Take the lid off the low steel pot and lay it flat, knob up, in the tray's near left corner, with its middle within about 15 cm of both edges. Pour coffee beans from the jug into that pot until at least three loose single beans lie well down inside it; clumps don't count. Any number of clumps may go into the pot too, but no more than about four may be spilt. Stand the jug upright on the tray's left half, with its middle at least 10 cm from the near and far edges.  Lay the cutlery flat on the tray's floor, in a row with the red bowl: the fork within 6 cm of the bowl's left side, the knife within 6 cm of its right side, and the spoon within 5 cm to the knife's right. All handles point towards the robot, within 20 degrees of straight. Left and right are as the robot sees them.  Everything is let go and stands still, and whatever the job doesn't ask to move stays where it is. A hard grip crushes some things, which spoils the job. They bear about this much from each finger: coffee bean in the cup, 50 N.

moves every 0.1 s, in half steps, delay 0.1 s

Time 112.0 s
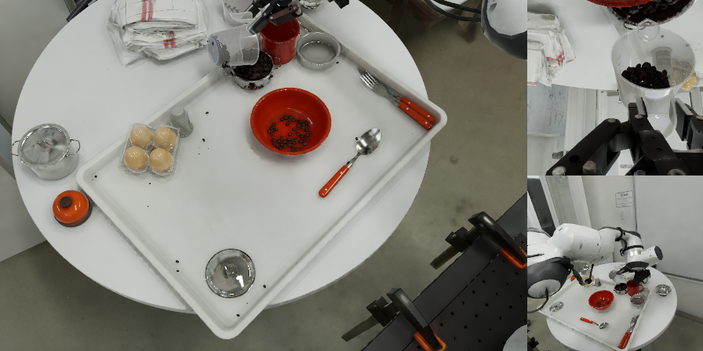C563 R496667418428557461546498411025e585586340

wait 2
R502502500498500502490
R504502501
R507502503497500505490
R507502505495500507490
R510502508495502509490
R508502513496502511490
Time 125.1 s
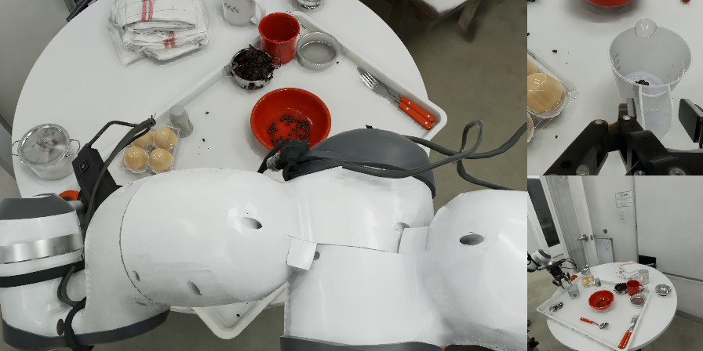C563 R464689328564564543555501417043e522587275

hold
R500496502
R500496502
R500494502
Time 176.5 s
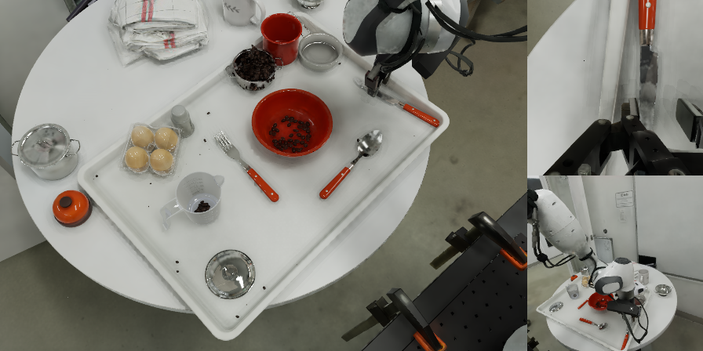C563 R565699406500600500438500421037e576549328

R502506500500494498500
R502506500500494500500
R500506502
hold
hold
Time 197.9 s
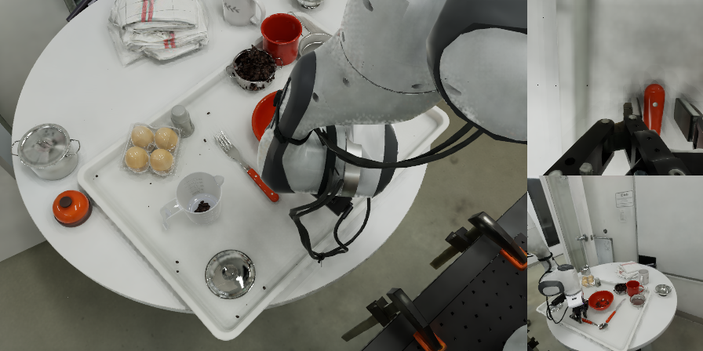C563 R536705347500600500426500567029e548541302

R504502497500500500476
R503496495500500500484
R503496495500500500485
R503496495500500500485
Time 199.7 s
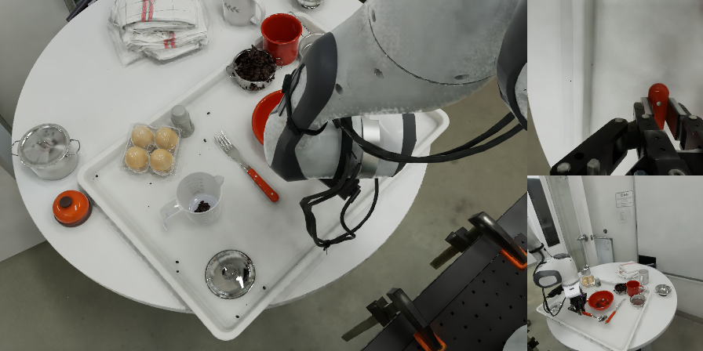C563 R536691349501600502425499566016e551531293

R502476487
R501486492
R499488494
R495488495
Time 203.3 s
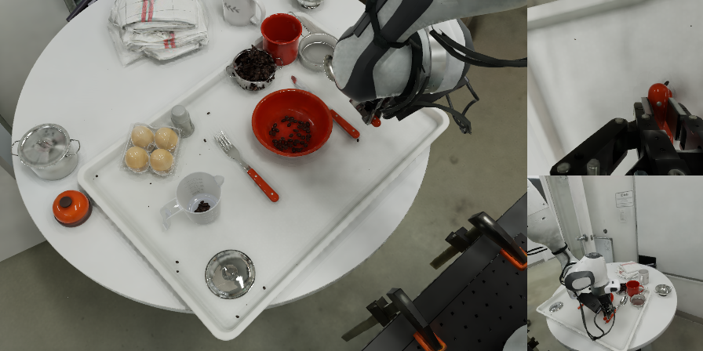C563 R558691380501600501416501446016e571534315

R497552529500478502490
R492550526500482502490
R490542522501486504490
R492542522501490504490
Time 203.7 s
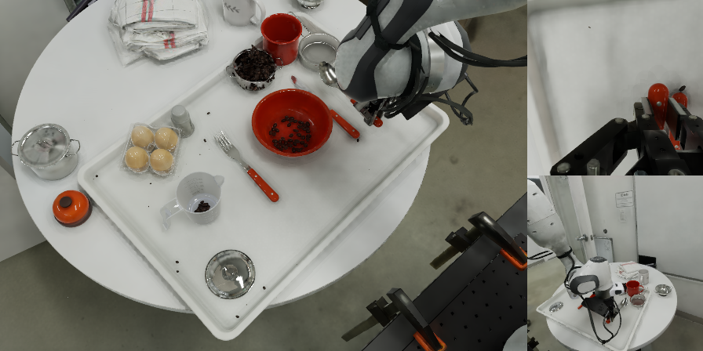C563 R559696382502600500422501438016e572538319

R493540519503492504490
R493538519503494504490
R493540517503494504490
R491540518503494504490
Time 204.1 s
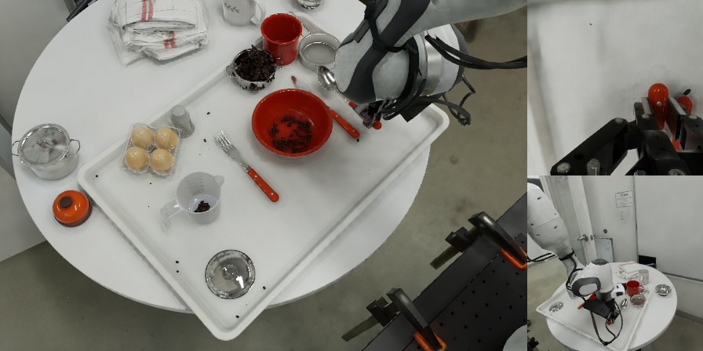C563 R560698383502600499423501436016e572540321

R491536518505496503490
R491532520505496503490
R491530518505496503490
R491526518503496504490
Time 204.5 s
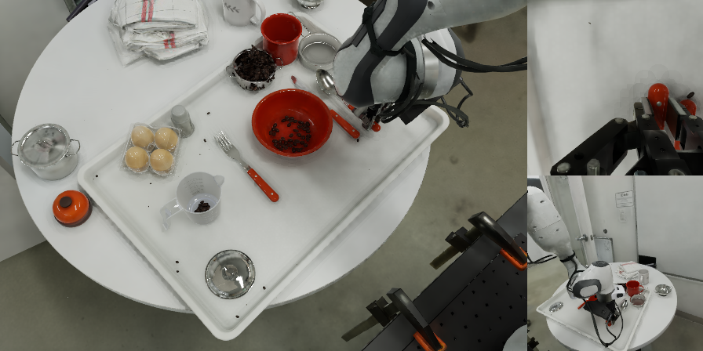C563 R560700383502600499424501435016e571542322

R491524518503496504490
R491522518503496504490
R493522516503496504490
R493522516503496504490
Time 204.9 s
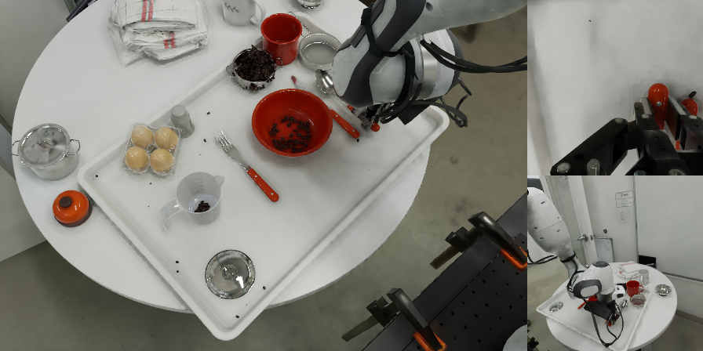C563 R559701383502600499424501435016e571543322

R494520513
R496516511
R497508507
R498502502
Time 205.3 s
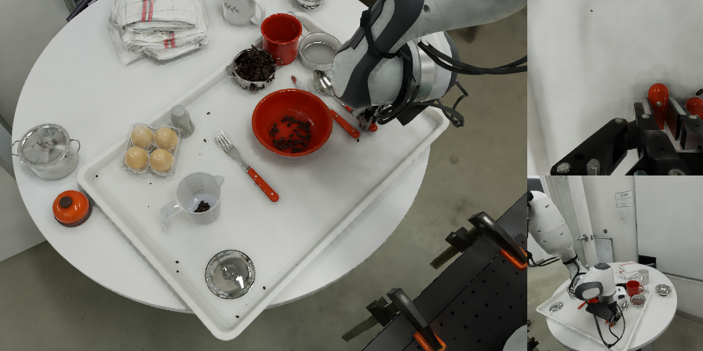C563 R559704385501600500425500434016e572545324

hold
R498494498
R499494496
R499494496
R499494496
R501496496
R501496496
R501496496
R501496496
R501496496
R501496496
R501496496
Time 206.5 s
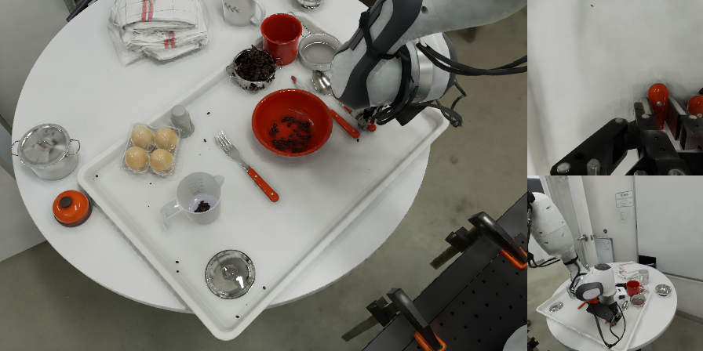C563 R558704385500600500425500434016e572546324

R499496496
R500496498
hold
hold
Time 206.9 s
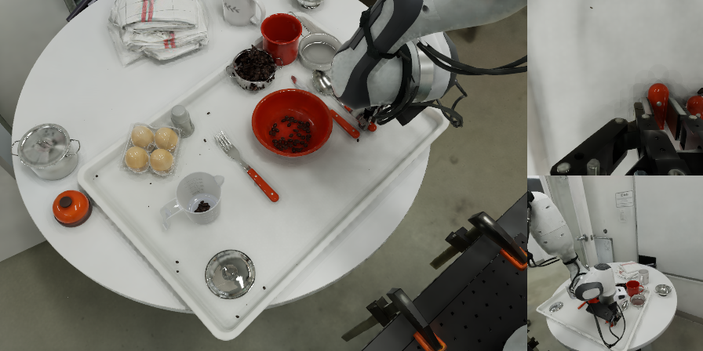C563 R559704385500600500425500434016e572545324

R500500498500500500514
R500500498500500500509
R500502498500500500509
R498500500
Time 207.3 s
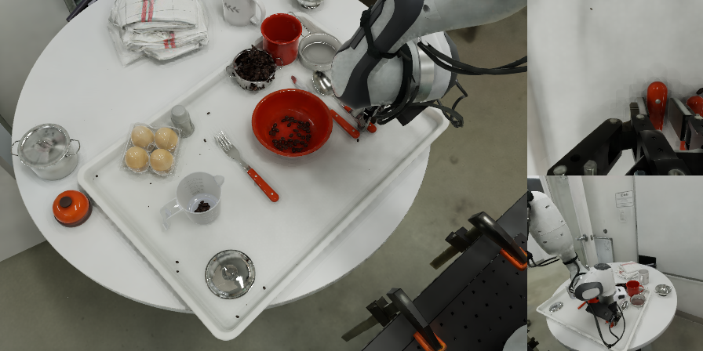C563 R559704385500600500425500434024e572545324

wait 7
R502488502
R502474502
R502440500
R504410497
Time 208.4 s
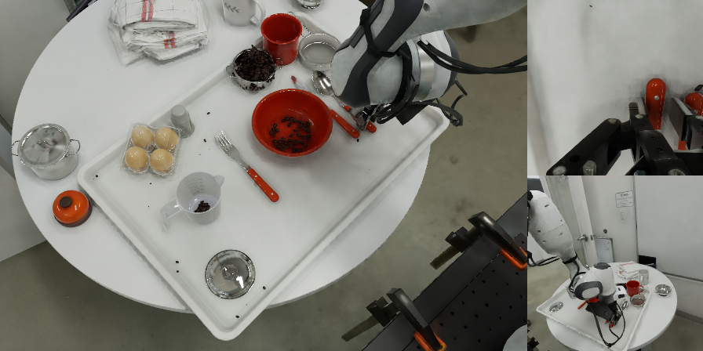C563 R558702386500600501425500434024e572543323

R508384488498500498511
R511366480496500499511
R519360468496500499529
R526360461495500497520
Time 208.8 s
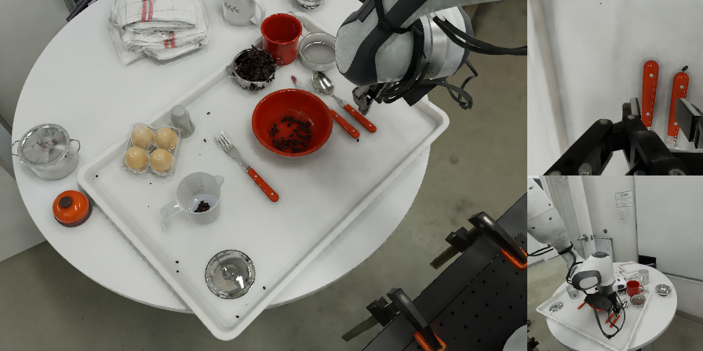C563 R558688387499600502425501434036e574534316

R533366456495500497540
R534374453497502496532
R529398458497502496531
R526422463497502496522
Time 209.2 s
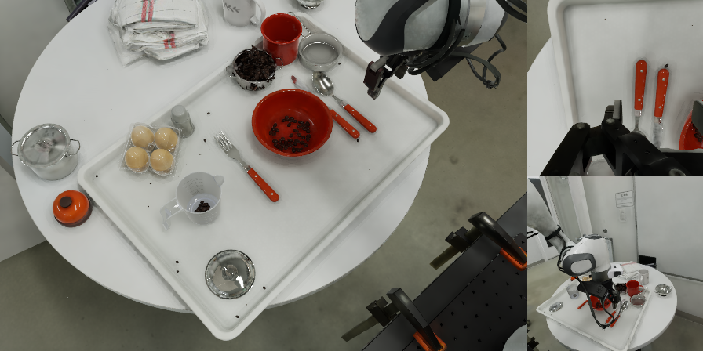C563 R560669383498600502425500434067e579521305

R519454472497502494513
R515478481497502494500
R512492488497502494500
R511498494497502494500
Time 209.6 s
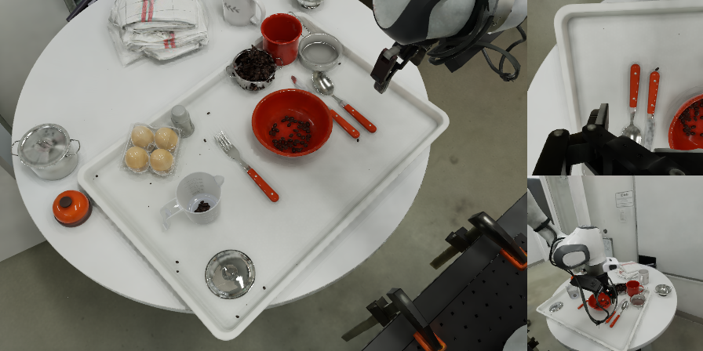C563 R562661380498600502425499434085e583516298

R512500498497502494500
R510498500497502494500
R508498501
R504496501
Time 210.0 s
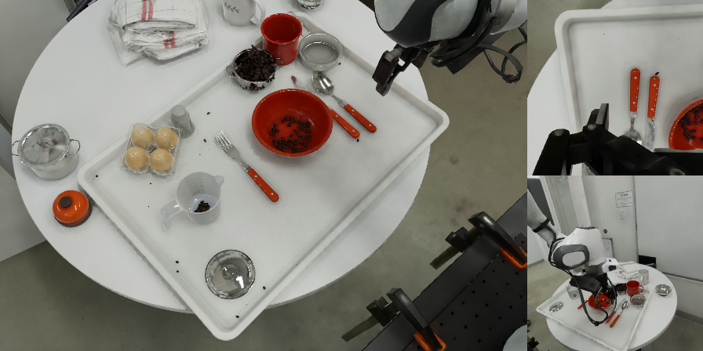C563 R563662379499600501425500434085e584516298

R501496504
R499496504
R497498505
R499500504
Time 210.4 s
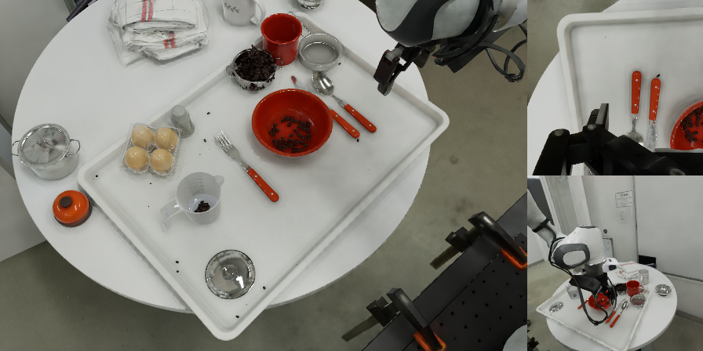C563 R563661379500600500425500434085e584515298

hold
hold
hold
hold
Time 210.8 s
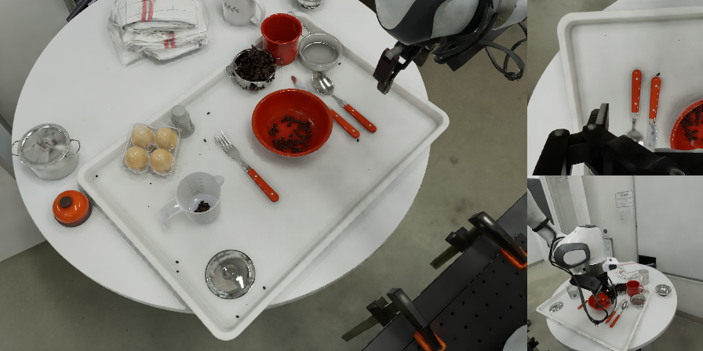C563 R563661379500600500425500434085e584515298

hold
hold
hold
hold
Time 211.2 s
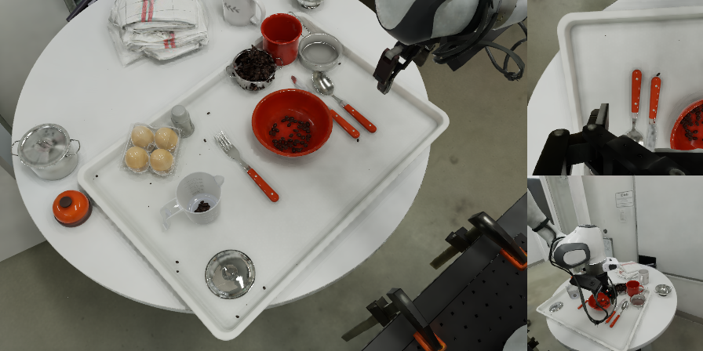C563 R563661379500600500425500434085e584515298

hold
hold
hold
hold
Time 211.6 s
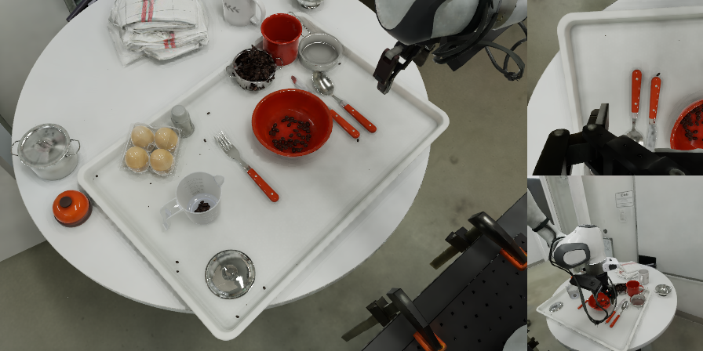C563 R563661379500600500425500434085e584515298

hold
hold
hold
hold
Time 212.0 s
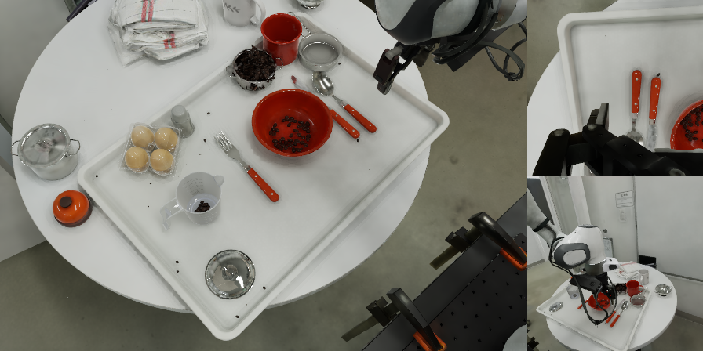C563 R563661379500600500425500434085e584516298

done
